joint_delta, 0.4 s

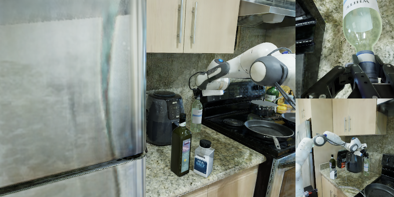R joints -7 27 -6 -89 7 157 -7, 822 -168 278, 62 -12 -77, 18 98 0, 30. Camera -171 641 575, 89 -37 -24, -39 -92 0

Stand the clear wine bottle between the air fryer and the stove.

R497538498538504496505470
